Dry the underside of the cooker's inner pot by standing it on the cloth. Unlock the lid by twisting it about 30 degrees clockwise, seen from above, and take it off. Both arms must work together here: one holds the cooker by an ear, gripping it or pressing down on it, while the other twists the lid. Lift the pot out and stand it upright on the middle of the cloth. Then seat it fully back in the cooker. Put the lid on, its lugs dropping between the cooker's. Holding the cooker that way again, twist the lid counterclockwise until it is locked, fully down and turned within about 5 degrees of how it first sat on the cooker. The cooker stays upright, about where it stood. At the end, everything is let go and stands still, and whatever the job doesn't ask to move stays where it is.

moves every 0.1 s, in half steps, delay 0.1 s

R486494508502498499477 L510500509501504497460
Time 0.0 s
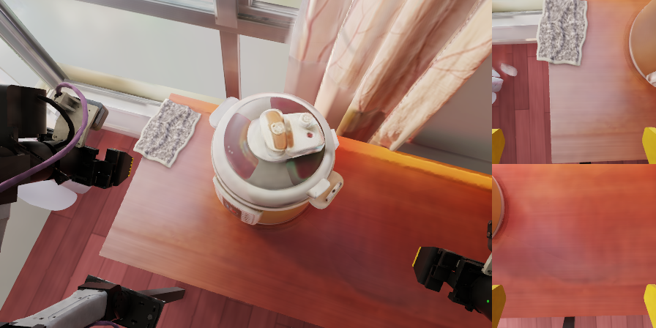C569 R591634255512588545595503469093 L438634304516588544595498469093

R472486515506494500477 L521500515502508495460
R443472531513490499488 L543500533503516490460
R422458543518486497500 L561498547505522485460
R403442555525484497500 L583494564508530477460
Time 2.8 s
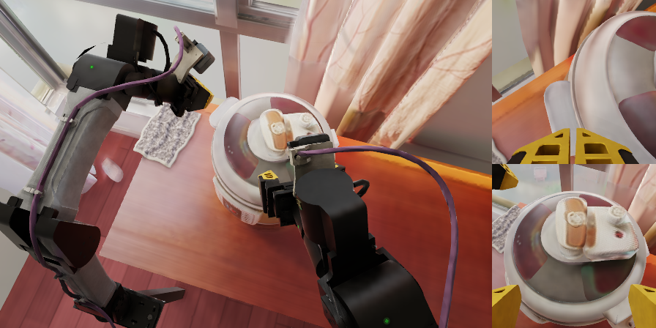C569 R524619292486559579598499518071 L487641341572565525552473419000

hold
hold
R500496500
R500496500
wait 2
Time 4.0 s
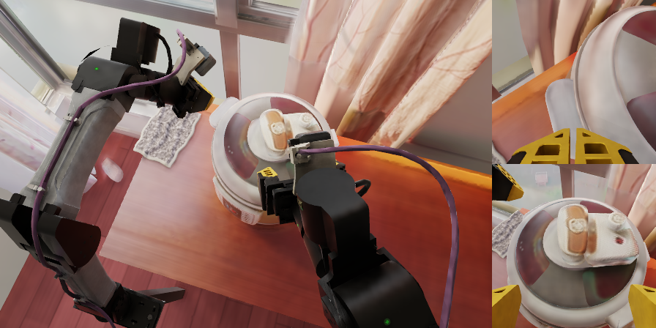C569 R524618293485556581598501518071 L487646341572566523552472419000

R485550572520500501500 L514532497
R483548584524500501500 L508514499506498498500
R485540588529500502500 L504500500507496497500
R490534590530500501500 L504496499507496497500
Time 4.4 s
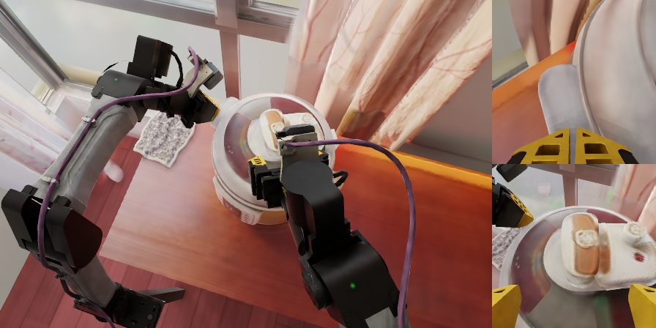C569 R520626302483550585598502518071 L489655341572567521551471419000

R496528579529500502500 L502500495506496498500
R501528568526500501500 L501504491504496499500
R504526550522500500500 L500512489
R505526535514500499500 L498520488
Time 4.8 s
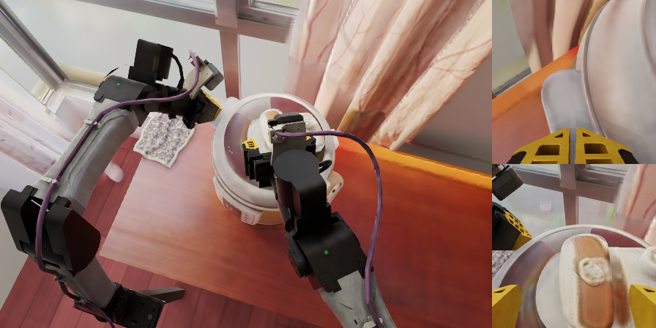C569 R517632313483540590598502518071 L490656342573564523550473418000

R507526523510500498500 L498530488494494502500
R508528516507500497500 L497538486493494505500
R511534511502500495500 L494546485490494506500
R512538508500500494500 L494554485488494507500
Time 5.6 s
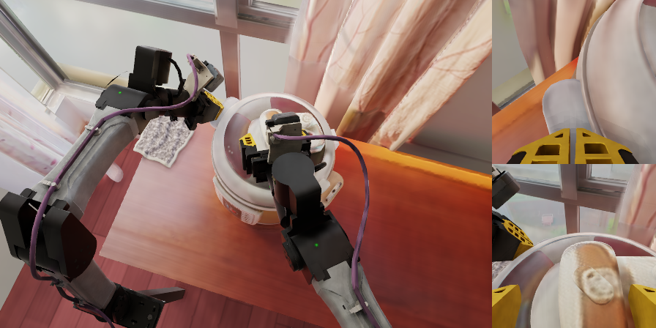C569 R516634316482533593598503518071 L491656343576559527548478415000

R515524505497500493500 L488554479479492512500
R515526505497500493500 L488554479479492512500
R511524502498500494500 L488554479479492512500
R504520500 L488552479479492512500
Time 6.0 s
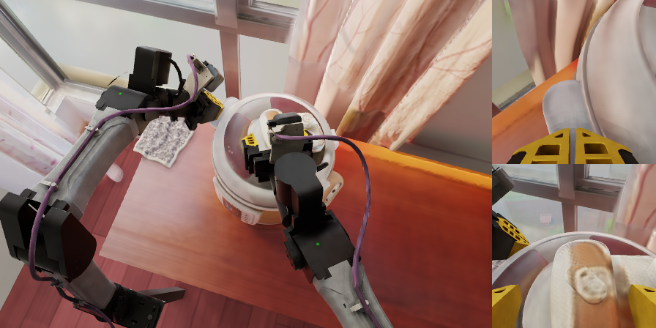C569 R517635317483533593598501518071 L492656343576558528548478415000

R500512500 L488550479479494512500
R501512497 L488552479479494512500
R501514497 L488550481479494512500
R501514497 L489550478479494512500
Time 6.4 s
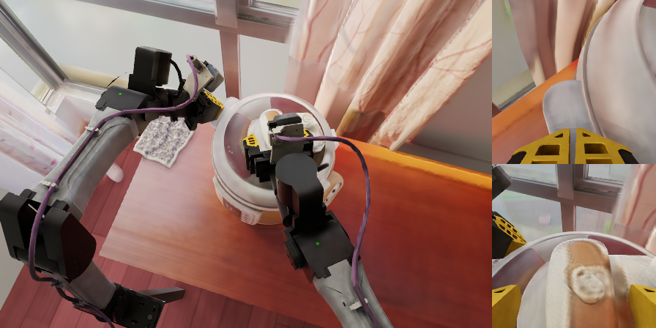C569 R518636317483533593598500518071 L492656343576558528548478415000

R501512497 L488550479479494512500
R501512497 L488550479479494512500
R501512497 L488550481479494512500
R501512497 L488550481479494512500
R501512497 L488550479479494512500
R501512497 L488550481479494512500
R501512497 L488550481479494512500
R501512497 L488550481479494512500
R501512497 L489550478479494512500
R501512497 L488550481479494512500
R501512497 L488550481479494512500
R501512497 L488550479479494512500
R501508497496500500460 L488560479479494512500
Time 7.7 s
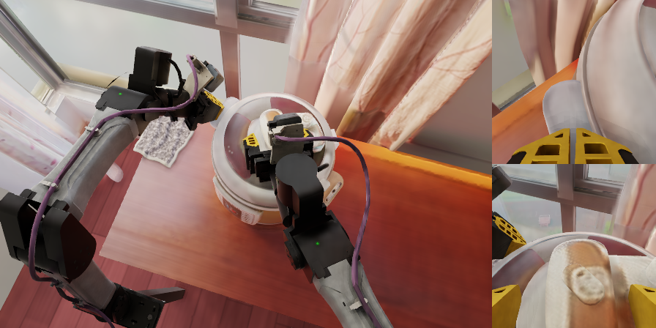C569 R518636317483532593598499518071 L492656343576558528548478415000

R504508499496500500460 L489568478479494512500
R496506495496498500460 L490574480479494512500
R499506496496500500460 L488580481477494513500
R499502496496500500460 L488586479475494514500
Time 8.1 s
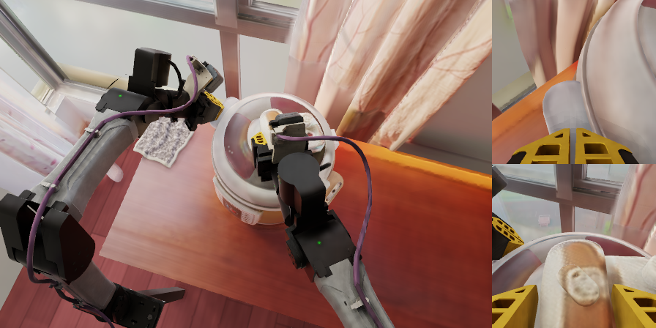C569 R519636318483532593598499518047 L492656343577557529548479415000

R499502496496500500460 L488592479475492514500
R500502496 L487598477474492515500
R500500496 L485598478470492516500
L485598478468492517500
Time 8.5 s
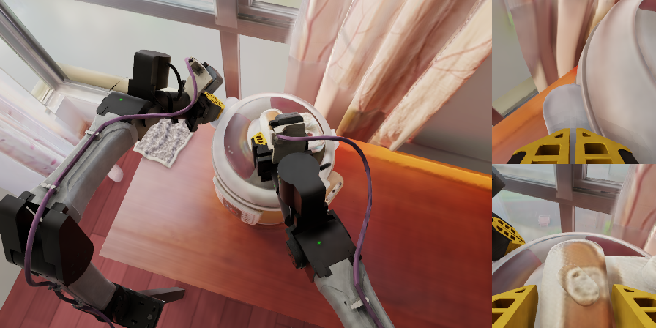C569 R519636318483532593598499518047 L492656343578555531547482414000

L484598476466492518500
L484598476466492518500
L484598476466492518500
L484598476466492518500
L484598476466492518500
L484598476466492518500
L484598476466492518500
R499494498498504501490 L484598474464492518500
R499490498498510501490 L484598474464492518500
R497490499498518501490 L484600474464492518500
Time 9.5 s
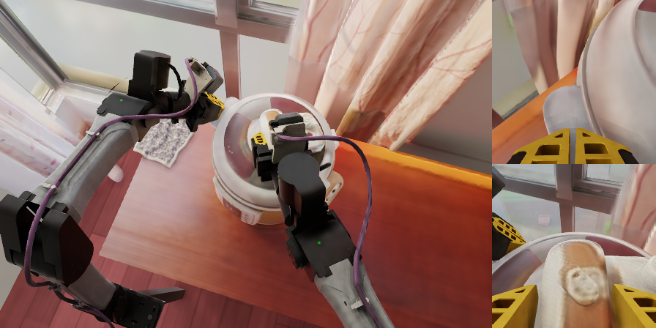C569 R519636318483532593598499518047 L492656343578554531547482413000

R497490499501526502490 L484598474464492518500
R505490502503538501490 L484598474464492518500
R505492502503544501490 L484598474464492518500
R506492504504546500490 L484598474464492518500
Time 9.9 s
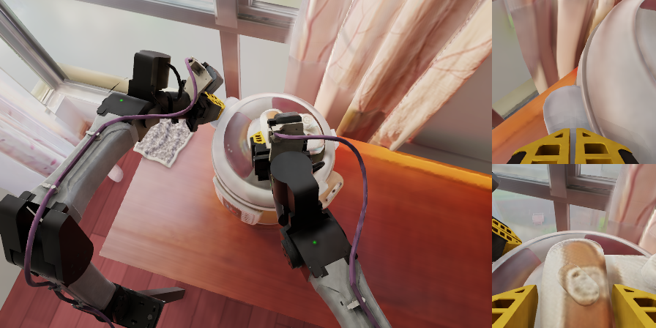C569 R518636318490534593599499511047 L492656343578554531547482413000

R506492504504544500490 L484598474464492518500
R506492504506544500490 L484598474464492518500
R506492504509544501490 L484598474464492518500
R506492504508544499490 L484598474464492518500
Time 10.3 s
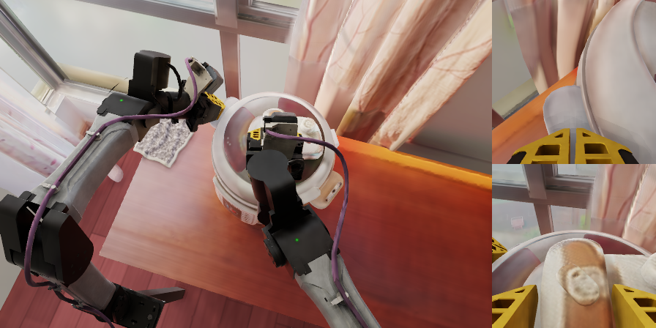C569 R518636318506534594600499494047 L492656343578554531547482413000

R504492505508544499490 L482598475464492518500
R504492505508542499490 L484598474464492518500
R504492505510542498490 L484598474464492518500
R506492504510538498490 L484598474464492518500
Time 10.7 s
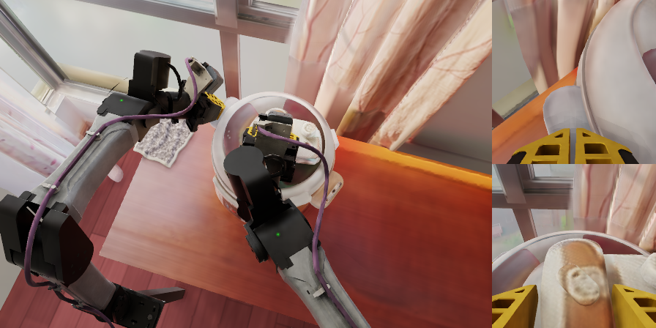C569 R518636318522534592597498478047 L492656343578554531547482413000

R506492504510536498490 L482598475464492518500
R504492505510528498490 L484598474464492518500
R501492504510520498490 L482598475464492518500
R499492503510514498490 L482598475464492518500
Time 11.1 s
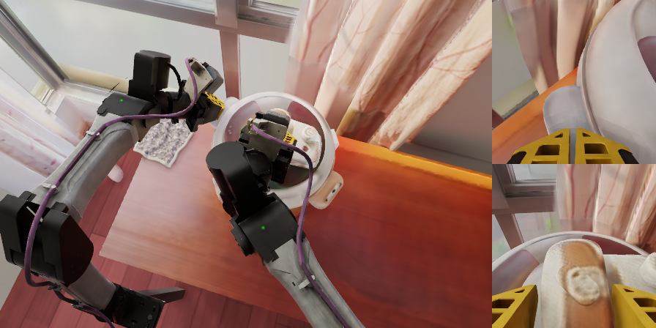C569 R518636318533533589594498466047 L492656343578554531547482413000

R497492503508510499490 L482598475464492518500
R499492503508510499490 L484598474464492518500
R499492503508510499490 L484598474464492518500
R499492503508508499490 L482598475464492518500
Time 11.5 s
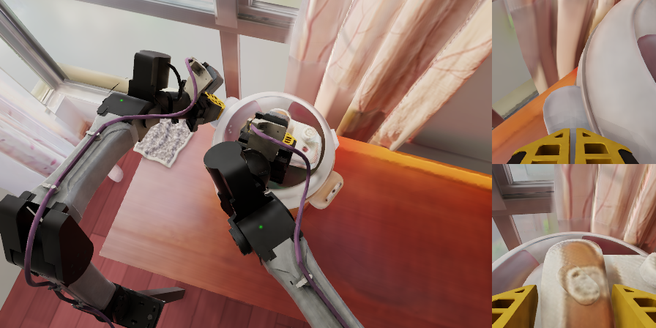C569 R518636318534532588593498465047 L492656343578554531547482413000

R499490503508508499490 L484598474464492518500
R499492503506506500490 L484598474464492518500
R501492504506506500490 L482598475464492518500
R501492504506504500490 L482598475464492518500
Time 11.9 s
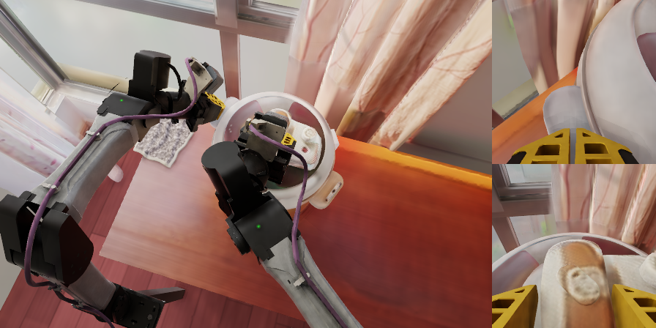C569 R518636318536531588593498463047 L492656343578554531547482413000

R501492504506504500490 L484598474464492518500
R501472504510502505490 L482598475465492520500
R503452503516500509490 L482598475464492518500
R505416502524500512490 L482598475464492518500
R506380500534498517490 L484598474464492518500
R511342496538498520490 L484570474464492518500
R514306492543498522490 L482542475464492518500
R515290490545500521490 L482514475464492518500
R516278487550500523490 L484486474468492517500
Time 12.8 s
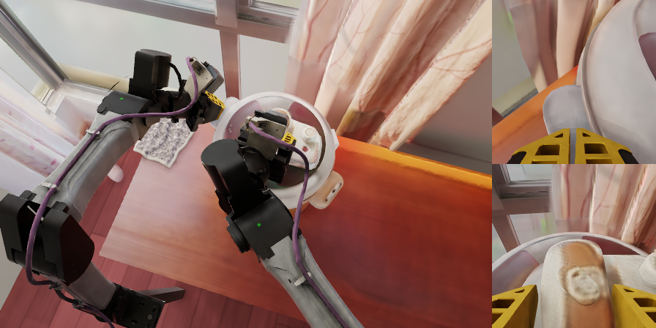C569 R518635318535534587593496464047 L492656343577556530547480414000

R516286487550502523490 L480474482475492514500
R516294485552502523490 L480464493484494508500
R514312486548504520490 L465456514489496504500
R511330489546504519490 L450454530491496504500
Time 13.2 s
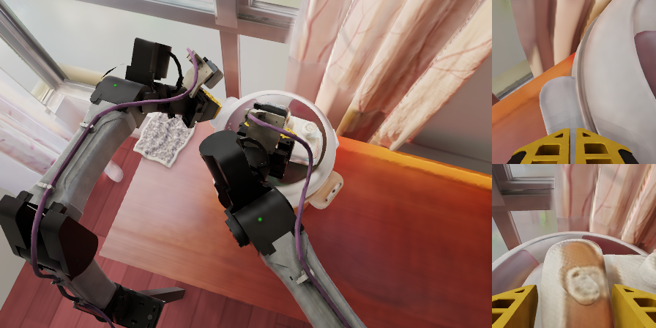C569 R518633319534537586594494465047 L490652341573564525550475418000

R513330489546506519490 L440460538493498503500
R515328488548506520490 L439468530494500502500
R517324489549506522490 L462482506494504500500
R517322489551506521490 L483490489493506498500
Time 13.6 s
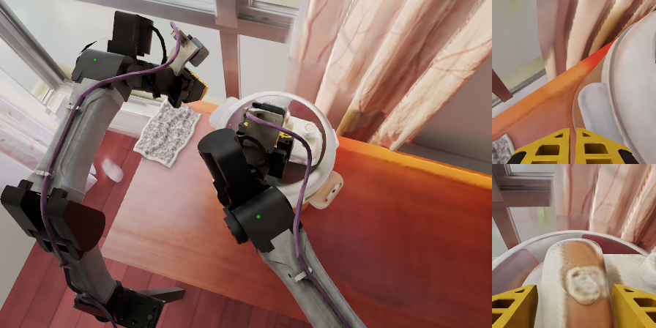C569 R518634319535538586594492465047 L482646350570566528555475420000

R517322489551506521490 L498492484494508496500
R516322487551506521490 L502488489498506494500
R517326489551506521490 L502484493500506496500
R519336488549506522490 L502484495502506495500
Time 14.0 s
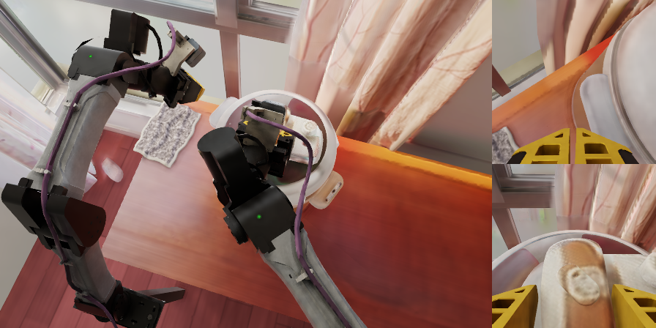C569 R518631319535537586594492466047 L481647348570567525554473420000

R517354489545506523490 L500486496502504495500
R513374489542504525490 L499492498
R508390493539502523490 L497496499
R501412497535500523490 L496496500
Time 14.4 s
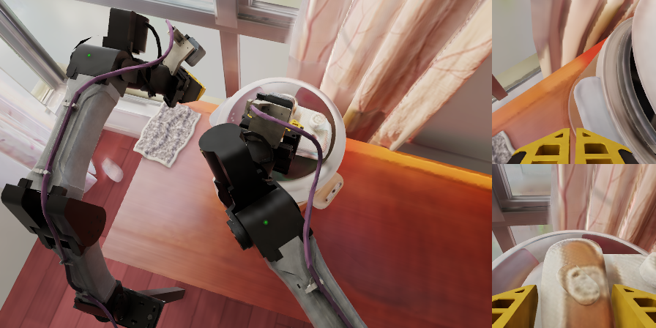C569 R520621318537531588593495463047 L482645348572565524552473419000

R496438506527500520490 L496498501
R488468513518498514490
R483492517511496511490
R481506518507494508490
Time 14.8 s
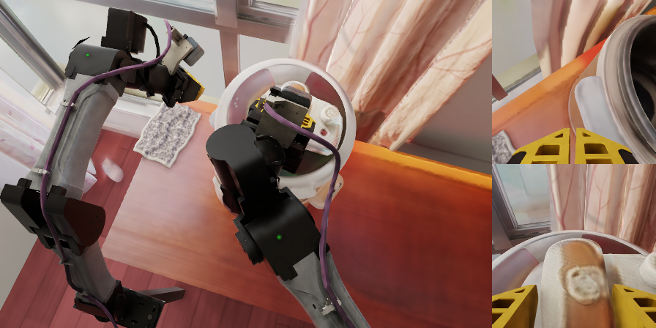C569 R522611316537523590592505461047 L481645348572565524552472419000

R482510515504494505490
R484514515501494504490
R485520512498494501490
R487526511496496500490
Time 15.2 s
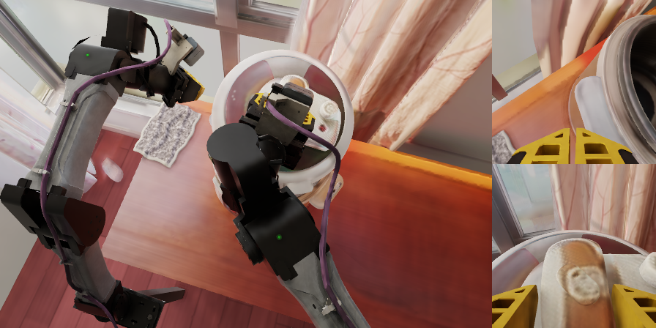C569 R521608317536520591592510462047 L481645348572565524552472419000

R488528509493496498490
R492526507493498498490
R494524507495498498490
R496524506495500498490
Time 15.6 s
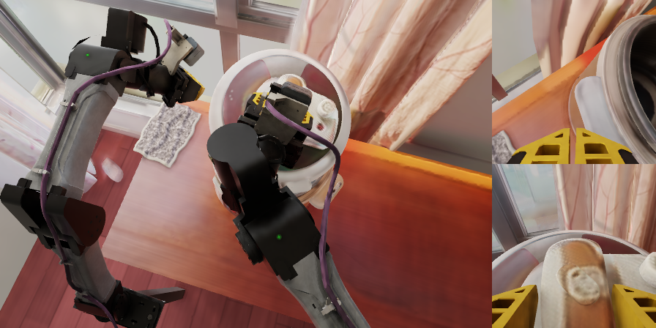C569 R520609318534520592592510463047 L481645348572565524552472419000

R496520506
R498510505
R499504503
hold
